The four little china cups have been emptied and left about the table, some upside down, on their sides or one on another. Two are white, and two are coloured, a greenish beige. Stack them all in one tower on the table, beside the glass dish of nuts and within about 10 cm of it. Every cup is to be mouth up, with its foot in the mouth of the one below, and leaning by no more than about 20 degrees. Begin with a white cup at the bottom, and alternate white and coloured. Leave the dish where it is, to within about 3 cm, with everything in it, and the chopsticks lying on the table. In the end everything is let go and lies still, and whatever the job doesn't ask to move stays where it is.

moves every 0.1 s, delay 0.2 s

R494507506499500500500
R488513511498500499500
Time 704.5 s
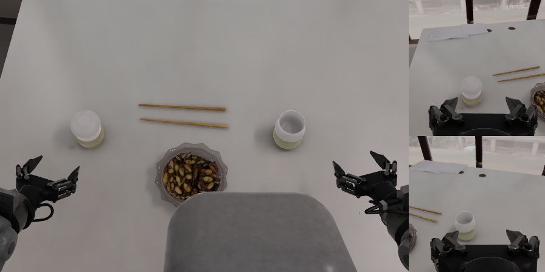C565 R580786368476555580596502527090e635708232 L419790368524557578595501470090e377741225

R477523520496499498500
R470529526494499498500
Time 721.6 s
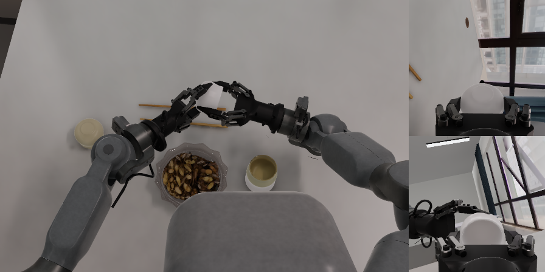C565 R496791410404486525522522595075e596743325 L504794412568526568518403518075e413780281

R500500500500500500460
R500500500500500500460
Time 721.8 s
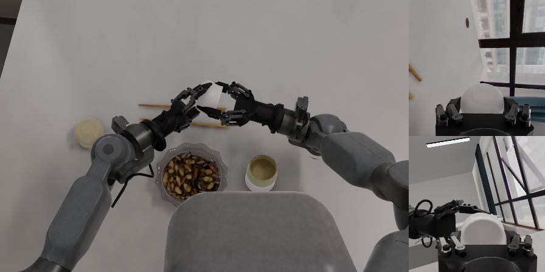C565 R496791410404486526522522595075e596743325 L504794412568526568518403518075e413780282

L500500500500500500516
L500500500500500500516
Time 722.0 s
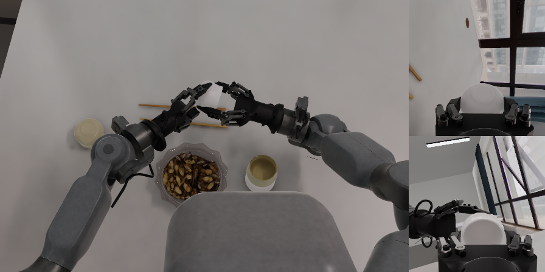C565 R496791410404486526522522595075e596743325 L504794412568526568518403518075e413780282

L500500500500500500514
hold
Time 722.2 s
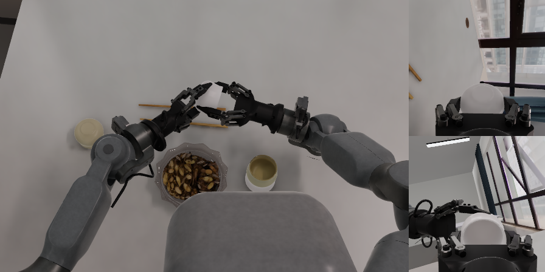C565 R496791410404486526522522595075e596743325 L504793412568526568518403518080e413780282

hold
hold
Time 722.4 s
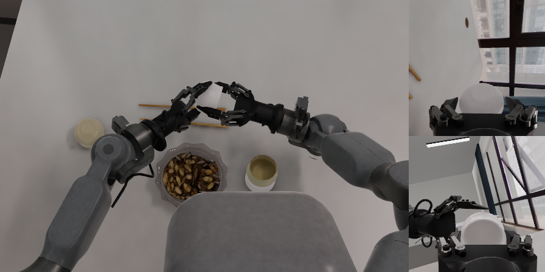C565 R496791410404486526522522595075e596743325 L504793412568525568518403518089e413780282

hold
R508503508 L491497491
R517506516 L482494483
R522509517500499491490 L473492475
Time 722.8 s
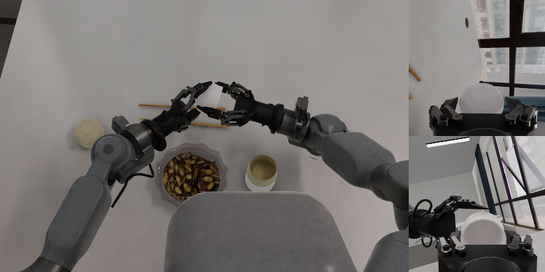C565 R497791410404486525522522595075e596743325 L504793412568525568518403518089e412780281

R521510510499497483490 L471489470e466487472
R527504496500495476490e537456498 L469494473501501508500e463482478
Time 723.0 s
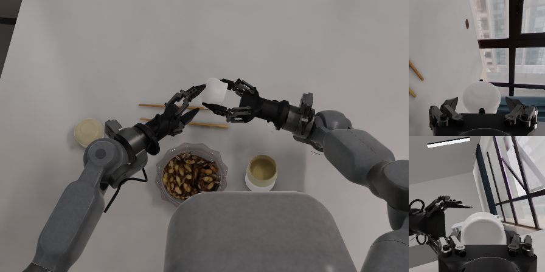C565 R501794413403491524522523595075e595742326 L498791407568525569518403518089e407778276

R532503485501494471490e546444492 L468499479503501515500
R533499476501494471490 L459506484504502521500
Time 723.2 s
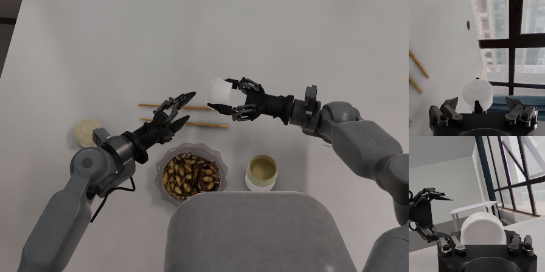C565 R505797413402508521522520596075e600735326 L491790401567529568522404518089e400775271

R530498473500494470490 L450515485503503526500
R525498469500493470490 L447520489503503528500
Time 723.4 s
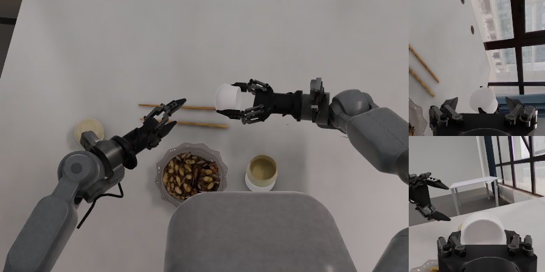C565 R509799409404524517521516596075e606727325 L486791398565534568532407516089e394771269

R522496468501493471490 L450521491504503527500
R520498468501493471490 L450525492503503526500e470467498
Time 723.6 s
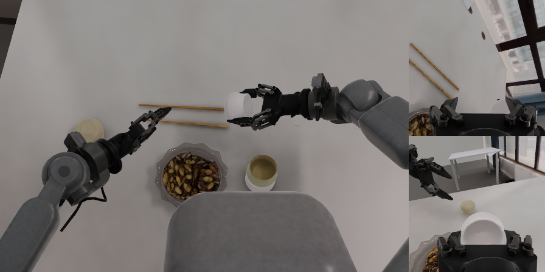C565 R515801403411545513520512597075e613716323 L474795396558545568550415513089e387765268

R518499467500493471490 L449527493502503527500e473467500
R516500467500492471490 L448527496503503528500
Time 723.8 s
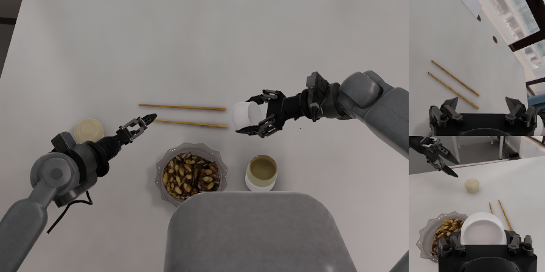C565 R520802397423563509518508598075e616706321 L464799394550554568566426510089e381759267

R515502467500492471490 L450527498503503527500
R513506468500492471490 L450531499503503527500
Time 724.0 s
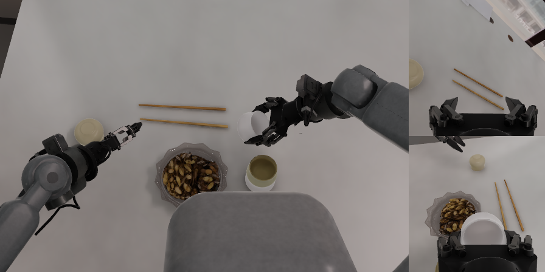C565 R525804390438578506515505599075e617699320 L452805393540561568580440508089e376753267

R512508468499491472490 L450532502503503527500
R509511473499492475490 L457532504502502525500
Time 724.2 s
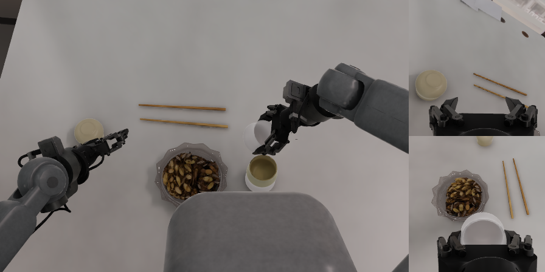C565 R529805384456590503512503599075e615692321 L442810393528567569590457504089e373749267

R506514479500493478490e458469527 L463530507502502522500
R503514486500495483490e456472526 L476525508501502516500e502501513
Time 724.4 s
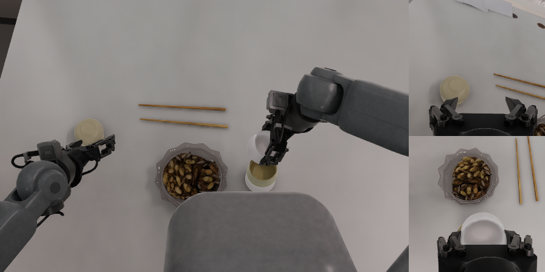C565 R533808377479598500507501600075e609686326 L429818393513570570598480501089e373748268

R504512491500495486490 L484521509500501512500e503501514
R502509497500497491490 L492512509501500508500
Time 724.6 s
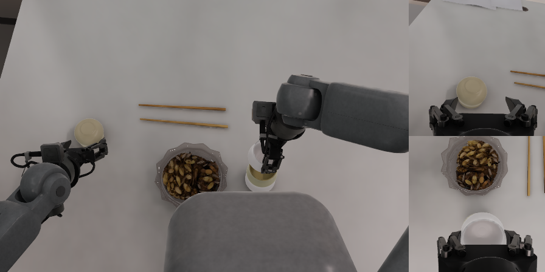C565 R533811374488599500504501600075e603683329 L425822395508570571599489500089e373748269

R501507499499498495490e473486511 L497508506501500504500
R501504500e480487507 L499505503
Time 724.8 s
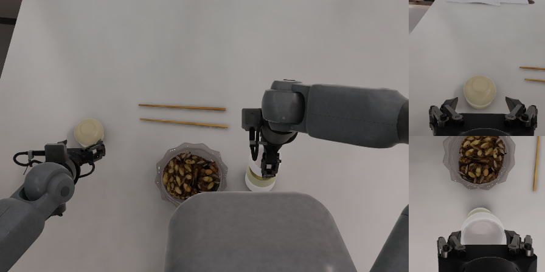C565 R533813373497600500501500600075e595679333 L422826397502570571600498499089e374749272

R504500503 L499502502
R501499503
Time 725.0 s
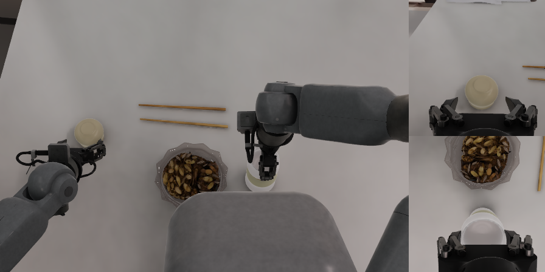C565 R533815372498600498501502600075e593678335 L422827397501570571600499499089e374750273

hold
hold
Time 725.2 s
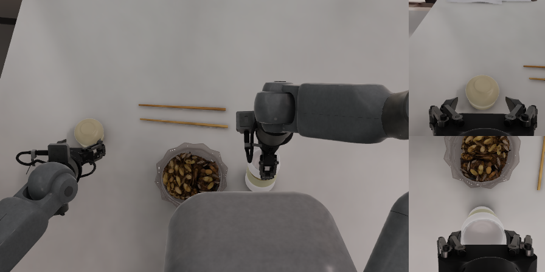C565 R534814372499600499500501600075e591676335 L422827397501570571600500499089e374750273

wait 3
R500505500 L502510511
R500510499500500499490 L503519521
R500512497e483495506 L501525524
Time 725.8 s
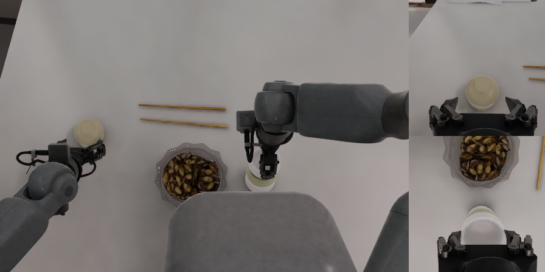C565 R534814373499600499500501600075e591677335 L422828398501570572600499499089e375751274

R500511497e479490506 L497526523
R503506500 L496521518
